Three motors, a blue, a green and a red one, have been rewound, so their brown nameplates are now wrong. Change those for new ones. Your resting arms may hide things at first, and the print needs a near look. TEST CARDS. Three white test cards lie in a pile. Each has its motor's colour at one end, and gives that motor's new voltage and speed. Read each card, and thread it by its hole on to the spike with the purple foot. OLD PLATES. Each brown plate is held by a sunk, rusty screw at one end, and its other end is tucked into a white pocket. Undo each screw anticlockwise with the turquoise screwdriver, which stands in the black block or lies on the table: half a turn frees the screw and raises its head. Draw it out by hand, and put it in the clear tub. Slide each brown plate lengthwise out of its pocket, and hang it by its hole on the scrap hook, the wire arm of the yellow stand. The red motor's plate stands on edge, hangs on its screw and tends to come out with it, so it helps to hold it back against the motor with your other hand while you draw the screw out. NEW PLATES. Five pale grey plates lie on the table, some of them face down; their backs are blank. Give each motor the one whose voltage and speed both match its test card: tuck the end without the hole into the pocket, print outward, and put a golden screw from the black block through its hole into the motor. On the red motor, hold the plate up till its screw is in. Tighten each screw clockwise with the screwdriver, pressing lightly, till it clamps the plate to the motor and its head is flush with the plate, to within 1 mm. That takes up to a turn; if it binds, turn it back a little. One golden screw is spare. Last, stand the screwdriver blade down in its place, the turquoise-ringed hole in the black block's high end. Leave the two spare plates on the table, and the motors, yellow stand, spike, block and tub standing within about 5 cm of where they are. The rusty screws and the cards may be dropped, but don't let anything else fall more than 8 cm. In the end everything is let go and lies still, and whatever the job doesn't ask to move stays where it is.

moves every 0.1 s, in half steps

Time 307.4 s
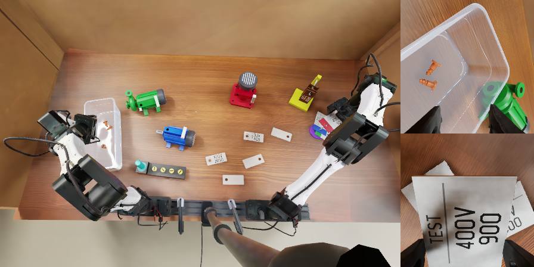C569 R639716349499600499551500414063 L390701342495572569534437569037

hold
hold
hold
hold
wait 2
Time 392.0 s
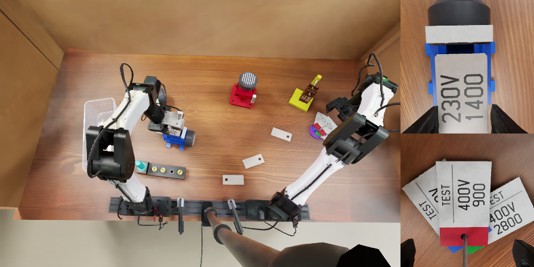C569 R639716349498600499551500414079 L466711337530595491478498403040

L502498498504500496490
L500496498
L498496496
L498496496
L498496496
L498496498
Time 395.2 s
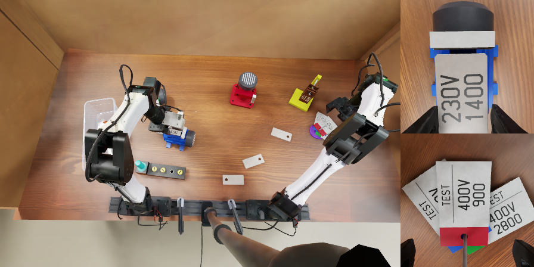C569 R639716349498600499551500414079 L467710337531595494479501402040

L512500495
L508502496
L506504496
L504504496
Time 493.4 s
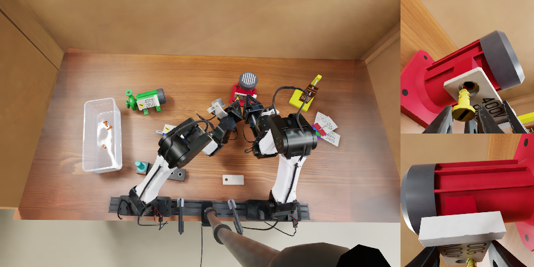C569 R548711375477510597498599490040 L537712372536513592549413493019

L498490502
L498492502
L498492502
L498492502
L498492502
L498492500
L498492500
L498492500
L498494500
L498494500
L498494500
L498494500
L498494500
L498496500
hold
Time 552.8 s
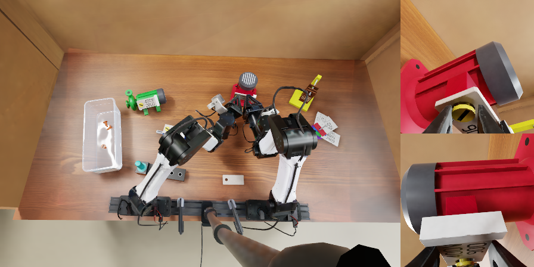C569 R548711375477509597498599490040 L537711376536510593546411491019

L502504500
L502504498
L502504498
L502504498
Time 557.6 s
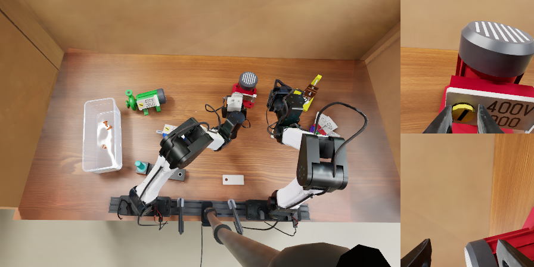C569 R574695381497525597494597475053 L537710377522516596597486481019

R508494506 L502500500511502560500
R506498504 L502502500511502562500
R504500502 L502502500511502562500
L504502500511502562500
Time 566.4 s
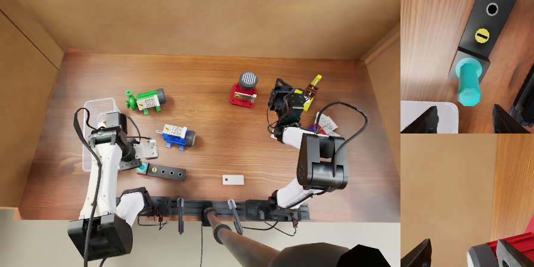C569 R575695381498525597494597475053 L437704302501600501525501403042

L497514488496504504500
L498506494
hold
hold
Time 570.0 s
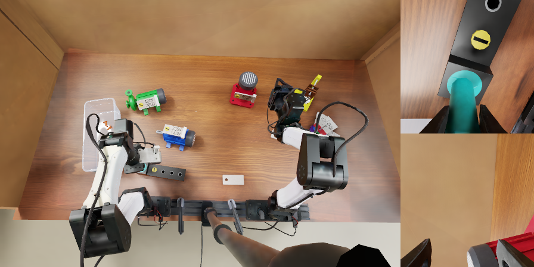C569 R575695381498525597494597475053 L437715301499600499521499402021

L498486506
L500478506
L498468508
L498460510
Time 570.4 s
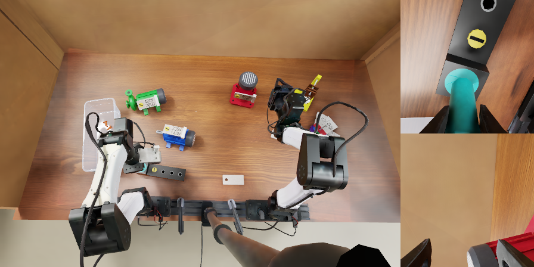C569 R575695381498525597494597475053 L437713300500600497521497402021

L499458512506498500490
L498458510506498500490
L498458510508498500490
L498458510508498500490
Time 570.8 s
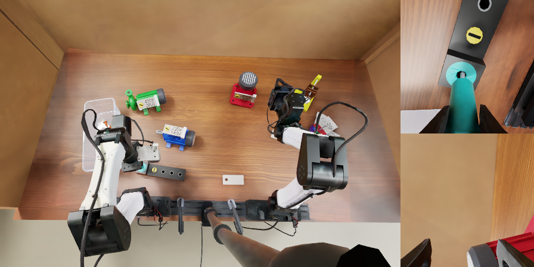C569 R575695381498525597494597475053 L437709300500600496521496402021

L498458510508498500490
L498444506508498500490
L500432502510498500490
L500446504510452502490
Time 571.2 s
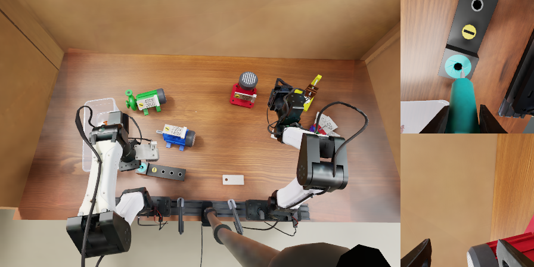C569 R575695381498525597494597475053 L437702300500600496523496403021

L498466510510406502490
L500482506508368502490
L500484504506348502490
L500484506506338502490
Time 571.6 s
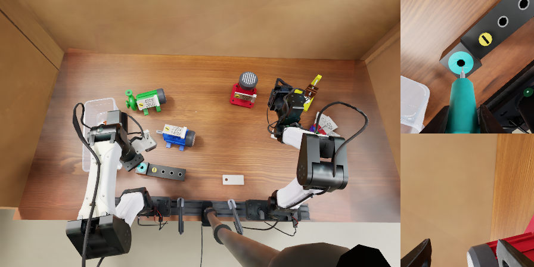C569 R575695381498525597494597475053 L437700300500600497573498431021

L498484506506334502490
L498484506506332502490
L498484506506332502490
L520462537506360500490
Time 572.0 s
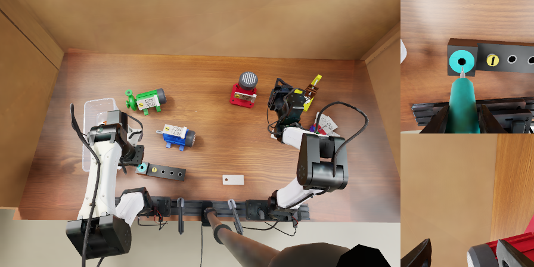C569 R575695381498525597494597475053 L437700300500600497600500494021

L541440570506390500490
L550434584508416500490
L550442576506430500490
L543450562506440498490
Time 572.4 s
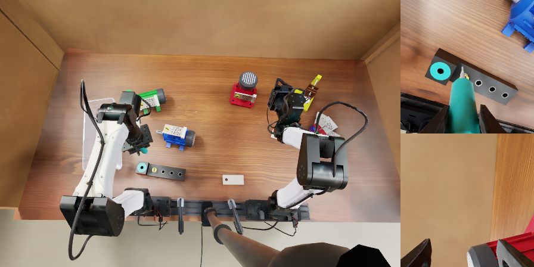C569 R575695381498525597494597475053 L446692313499600498592501539021

L541456564506442498490
L543462566506442498490
L537470554506452498490
L539476554504450498490
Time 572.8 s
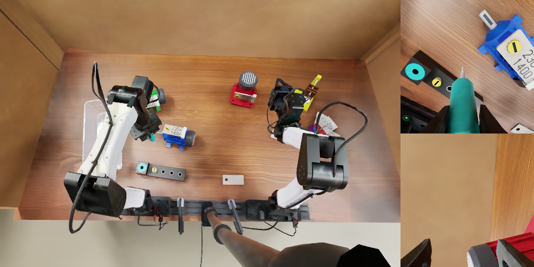C569 R575695381498525597494597475053 L452688322500600499582501558021

L539478556504450498490
L532482548504458498490
L528486543504460498490
L526484541504462498490
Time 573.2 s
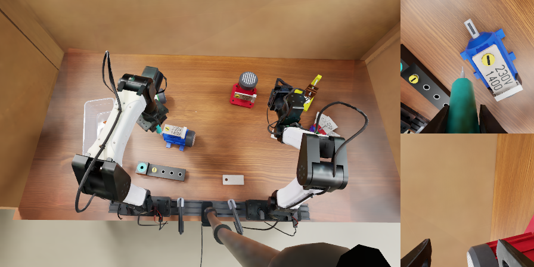C569 R575695381498525597494597475053 L458687331500600499568501574021

L526486539504466498490
L522488533504470498490
L515486523504476498490
L511492517504482498490
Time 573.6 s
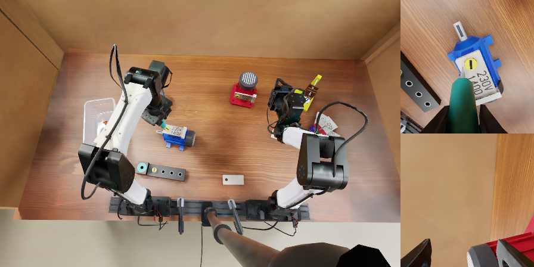C569 R575695381498525597494597475053 L461687335500600499558501582021

L507498512504488498490
L507502512504490498490
L506506510504492498490
L506512510504494498490
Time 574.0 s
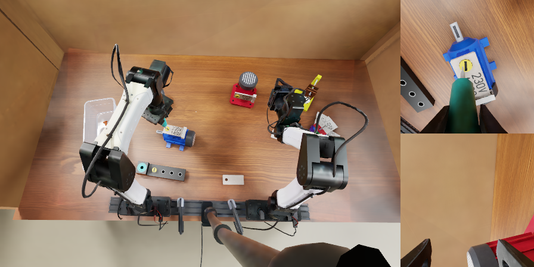C569 R575695381498525597494597475053 L462688337501600501554499584021

L504514506
L502512498
L502508498
L502504498
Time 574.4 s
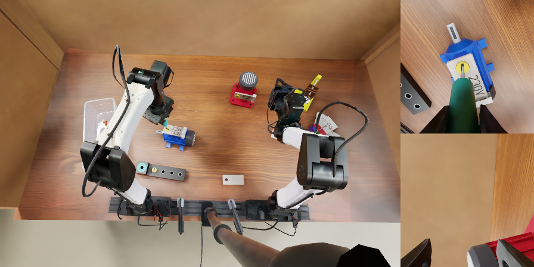C569 R575695381498525597494597475053 L463689337501600501554499584021

L500504498
L500504498
L500504498
hold
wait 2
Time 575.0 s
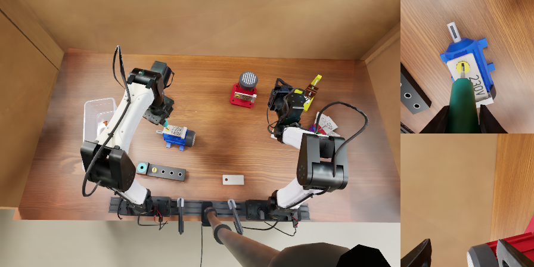C569 R575695381498525597494597475053 L463690337501600501553499585021

hold
L500500500
L500504500
L498506498
L498506498
L498504498
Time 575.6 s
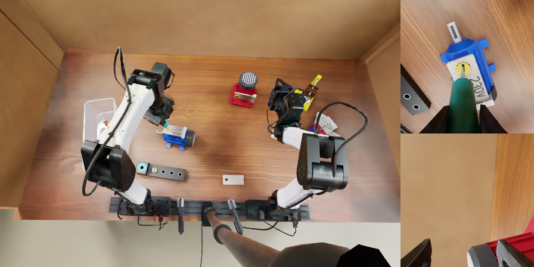C569 R575695381498525597494597475053 L463691337501600500553499585021

L498504500
hold
hold
hold
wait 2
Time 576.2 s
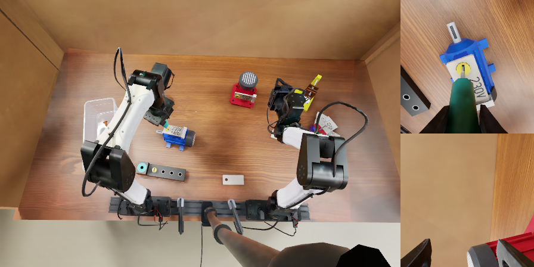C569 R575695381498525597494597475053 L463691337501600501553499585021

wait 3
L500504500
L498506502500502498490
L498506502500544500490
L500506502500588502490
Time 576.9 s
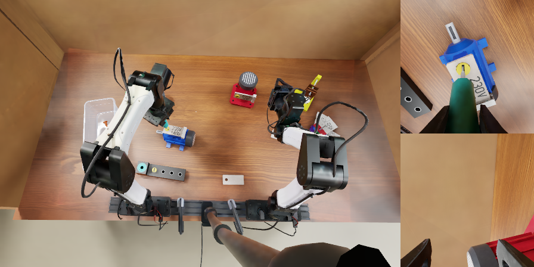C569 R575695381498525597494597475053 L463691337501600502561498579021

L498508502502624504490
L498508502502642504490
L498508502502650504490
L498508502502654504490
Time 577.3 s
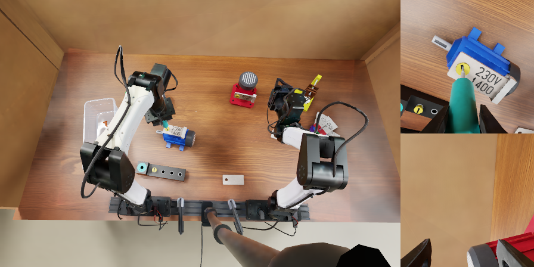C569 R575695381498525597494597475053 L463692337501600502597498526021

L498508502502656504490
L498508504502656504490
L498508504502656504490
L500508504502656504490
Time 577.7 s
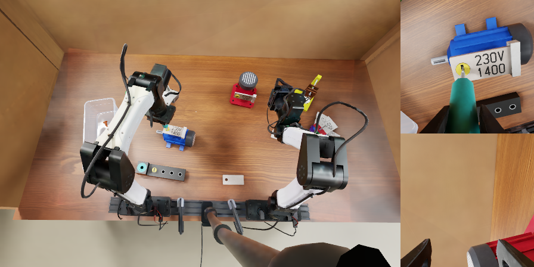C569 R575695381498525597494597475053 L462692337501600502588500453021

L500506504502656504490
L500506504502656504490
L500506504502658502490
L500506504502658502490
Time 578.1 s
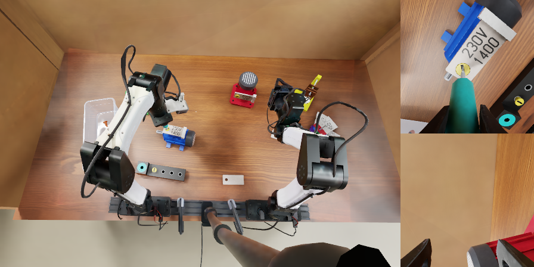C569 R575695381498525597494597475053 L462692337501600502541501409022

L500506502500614502490
L500506502498570500490
L500506502498538500490
L500506502498526498490
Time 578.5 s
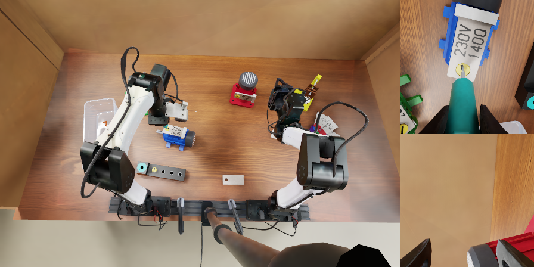C569 R575695381498525597494597475053 L463692337502600502500502400022

L500506502498518498490
L500506500496516498490
L500506500496514500490
L500506502496514500490
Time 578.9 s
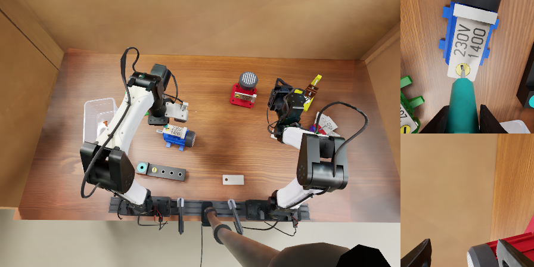C569 R575695381498525597494597475053 L463692338502600502497502400022

L500506502496512498490
L500506502498510498490
L500506500498510500490
L500506500496510500490
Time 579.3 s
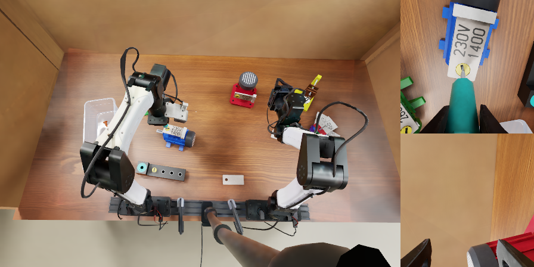C569 R575695381498525597494597475053 L463692338502600502496502400022

L500506500496508500490
L500506500496496498490
L500506500496484498490
L502504500496472498490
L502504500496462498490
L500498498496470498490
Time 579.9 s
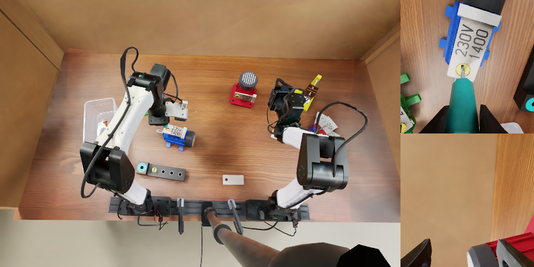C569 R575695381498525597494597475053 L463692338502600502504502400022

L500492496494478498490
L500486498494486498490
L500480500496488498490
L500480502498490498490
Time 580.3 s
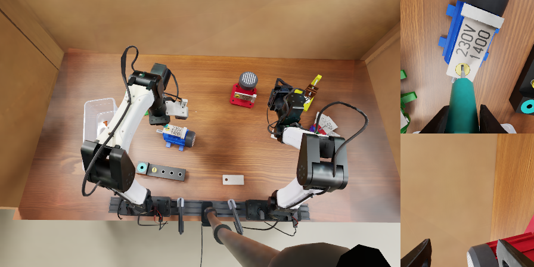C569 R575695381498525597494597475053 L463692338502600501510501400022

L500482500500492498490
L500482500500492498490
L500482500500492498490
L500482500500492498490
L500482500500492498490
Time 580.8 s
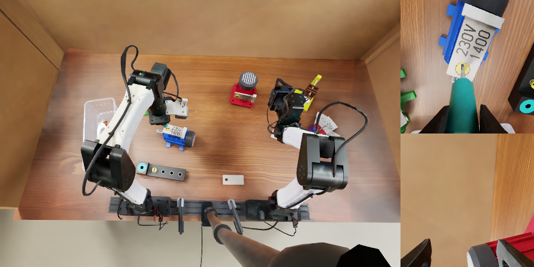C569 R575695381498525597494597475053 L462692337502600500511500401022

L500484500500494498490
L502488508
L502492510
L500496506
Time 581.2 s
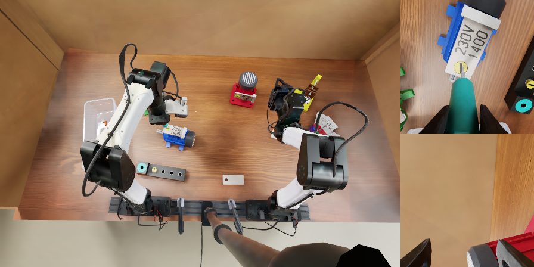C569 R575695381498525597494597475053 L463690337502600500513500401022

hold
hold
hold
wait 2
L500482500
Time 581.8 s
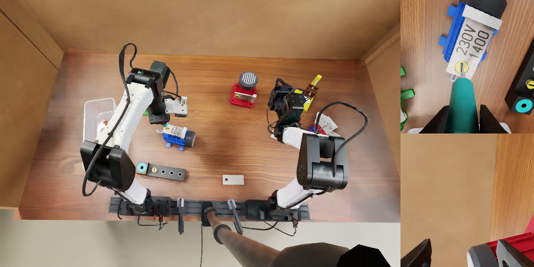C569 R575695381498525597494597475053 L463690338503600500514500401022

L500464500
L500468500500454500490
L500486502500408498490
L500500498496370498490
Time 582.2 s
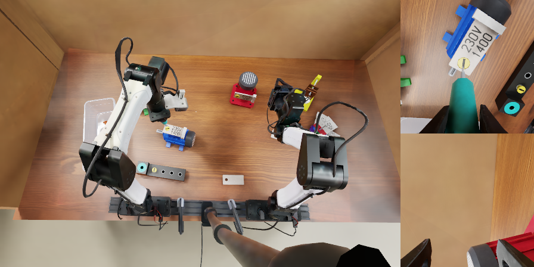C569 R575695381498525597494597475053 L463685338503600501537500407022

L500502496494350498490
L500502496494342498490
L500502496494336498490
L498500498494334498490
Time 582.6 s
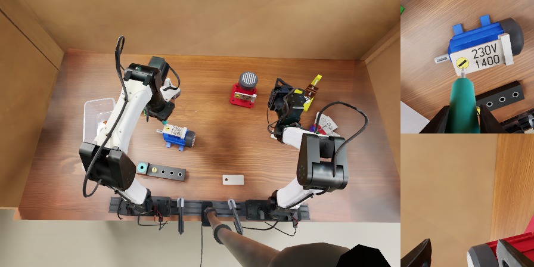C569 R575695381498525597494597475053 L463685338503600501591498458022

L498500498494334498490
L498500498494334498490
L498500498494334498490
L488500505505370488490
